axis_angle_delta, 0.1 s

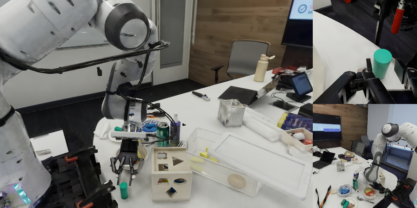R 291 -8 55, -49 -70 -53, -82 57 0, 41. Camera 131 -511 636, 46 77 -44, 86 -52 -1

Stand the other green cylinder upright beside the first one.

position: 0.2 0.3 1.4; rotation: -0.66 -0.19 0.72 0.1; gripper: 4.3
